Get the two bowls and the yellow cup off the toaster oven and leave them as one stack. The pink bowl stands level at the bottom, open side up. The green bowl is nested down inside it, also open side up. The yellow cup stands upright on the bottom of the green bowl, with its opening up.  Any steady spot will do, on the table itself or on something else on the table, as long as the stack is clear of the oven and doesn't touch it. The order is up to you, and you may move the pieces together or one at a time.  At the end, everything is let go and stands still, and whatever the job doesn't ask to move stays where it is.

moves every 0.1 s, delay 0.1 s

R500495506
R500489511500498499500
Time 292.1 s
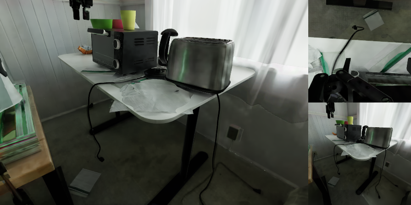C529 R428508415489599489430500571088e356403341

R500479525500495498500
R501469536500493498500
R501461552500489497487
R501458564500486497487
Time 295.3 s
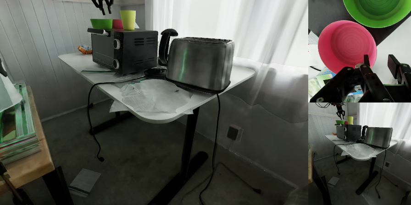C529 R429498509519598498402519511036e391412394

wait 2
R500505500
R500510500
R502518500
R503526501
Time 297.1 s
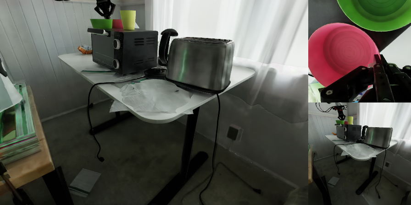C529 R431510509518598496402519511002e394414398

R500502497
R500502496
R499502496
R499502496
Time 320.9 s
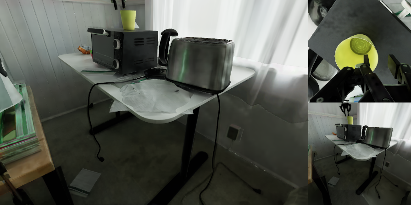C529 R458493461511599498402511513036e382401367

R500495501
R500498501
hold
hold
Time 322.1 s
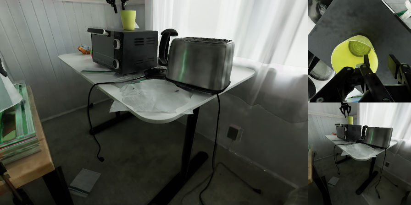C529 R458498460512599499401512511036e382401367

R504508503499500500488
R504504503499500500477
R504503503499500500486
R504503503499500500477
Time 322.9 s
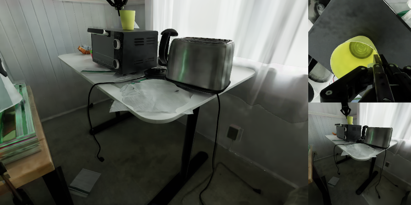C529 R459501460511599499401511511004e383401368

R502502502
R501502501
hold
hold
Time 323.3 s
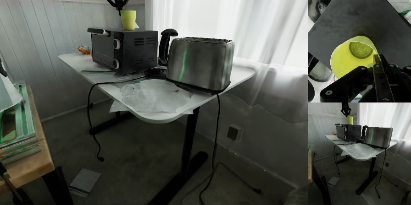C529 R459501461512599499401512510004e383401369

hold
hold
hold
hold
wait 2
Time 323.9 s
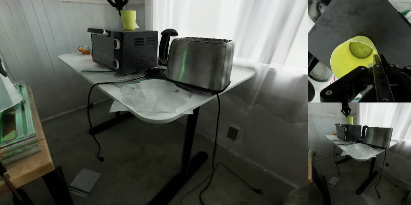C529 R459501461513599498401513510004e383401369

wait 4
R499493499
R498484500
R491471507
R484459513
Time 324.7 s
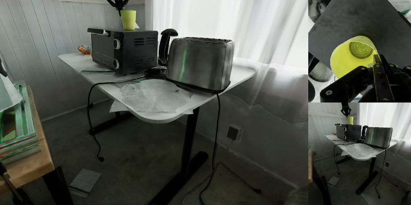C529 R459501461513599498401513511004e383401369

R468459529
R454465541
R442475551
R437483557
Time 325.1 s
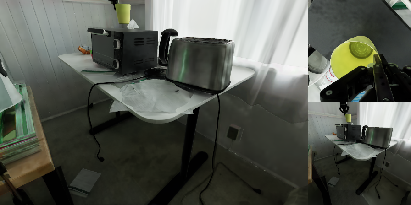C529 R450493471513599499401513511004e382401371

R438488560
R441490561
R443490562
R444489563
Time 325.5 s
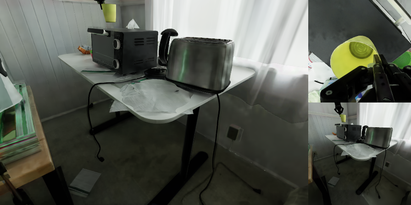C529 R428493489513599499401513510004e382403377

R444489564
R444489564
R447501562
R449512561
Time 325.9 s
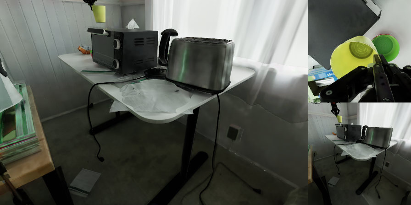C529 R409493507513599499401513510004e384408390

R461536550
R472553539
R488566525
R498571518
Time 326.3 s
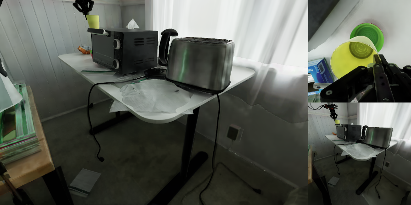C529 R395508519513599497401513510004e386416403

R504563512
R505554507
R505534505
R504519504503500499497
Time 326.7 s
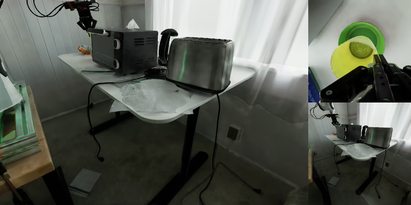C529 R394532522511599496401512511004e388424412

R504502504503500499497
R504492504503500499497
R505487504503500499497
R505486504503500498497
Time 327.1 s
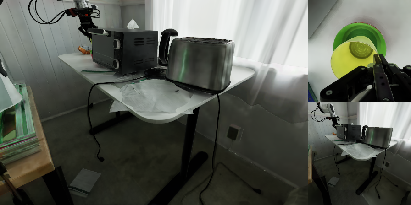C529 R393538522511599496401511511004e389426414

R505486503503500498497
R505486503
R505487501
R504488499
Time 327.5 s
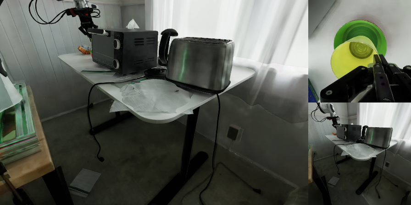C529 R394537523511599498401511511004e389426414

R502492498
R500497497
R500501496
R500503497
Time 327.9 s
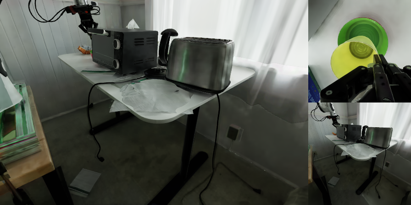C529 R395534524512599499401512511004e388425412

R500502499
hold
hold
hold
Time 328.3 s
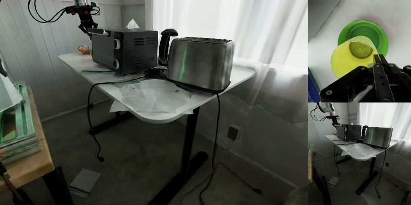C529 R395534523513599499401513511004e388424412

R499504502
R499509502
R499518501
R499526502
R499532503
R498535504
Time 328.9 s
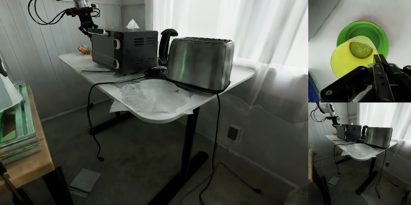C529 R395538522513599499401513511004e388425413

R498532505
R499528505
R499521505
R499516505
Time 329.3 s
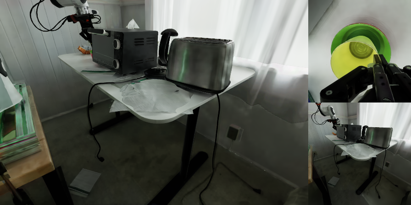C529 R394546522513599499401513511004e389428415

R499511505
R499508505
R500506505
R500506505
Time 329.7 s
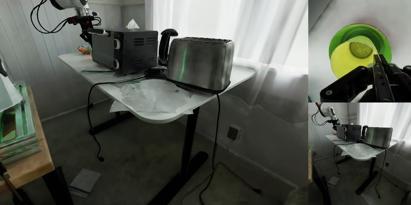C529 R394548522513599499401513511004e389429416

R500505505
R500504505
R500502505
R500501504
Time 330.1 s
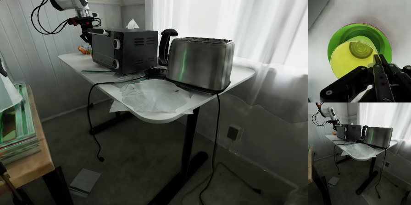C529 R394549523513599499401513511004e389429416

hold
hold
hold
R500501498
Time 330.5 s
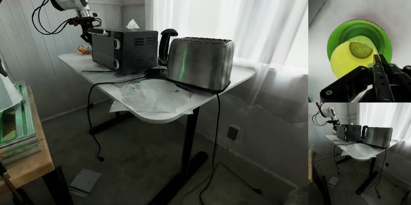C529 R394549524512599500401512511004e389430417

R500501497
R500501497
R500501497
R500501497
R500501497
R500501497
R500501497
R500501497
R500501497
R500501497
R500501498499500500514
R500501498499500500510
R500500498499500500531
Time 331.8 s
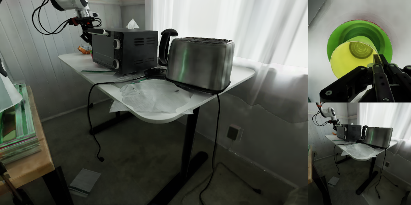C529 R394549523512599499401512511009e389430417

R500497502500500500522
R499486503501500500519
R498478504501500500510
R496463503
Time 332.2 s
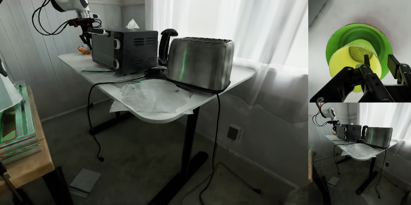C529 R394550523512599498401513511036e389431417

R494449502
R492441500
R490438499
R490449498
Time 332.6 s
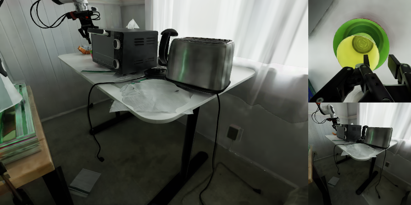C529 R394539524514599498402514512036e388427415

R491460498
R493476498500498503500
R495487498500498503500
R496493498500498503500
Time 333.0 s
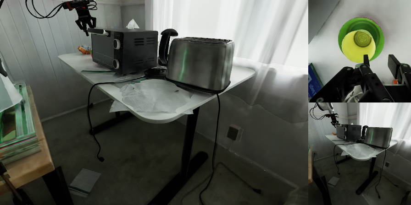C529 R393528524515599498402515513036e387423412

R496494498500498503500
R496494498500498503500
R496494498500498503500
R497494498500498502500
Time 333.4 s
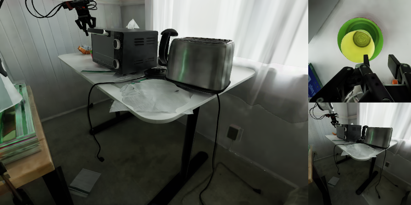C529 R392528524514599498402514513036e387423411

R499495498
R500496498
R501498498
R501500498
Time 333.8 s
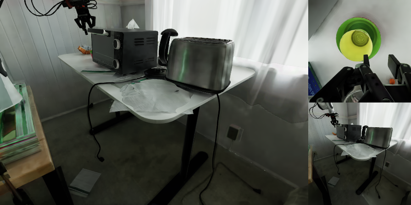C529 R391527524512599499401512511036e386423411

R500501498
R499502498
hold
hold
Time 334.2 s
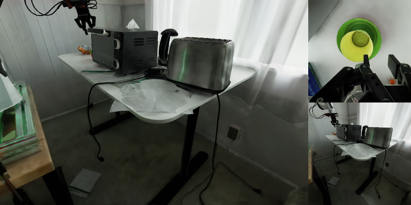C529 R392527524512599498401512511036e387423411

hold
hold
hold
hold
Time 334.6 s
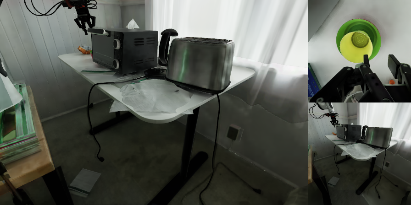C529 R391527523512599498401512511036e387422411

hold
hold
hold
hold
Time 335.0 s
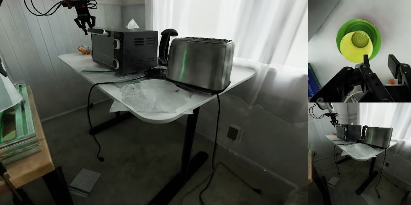C529 R391527523512599498401512511036e387422410

hold
hold
hold
hold
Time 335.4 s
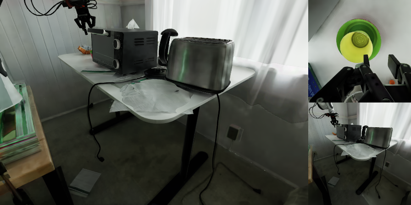C529 R391527523512599498401512511036e387422410

done
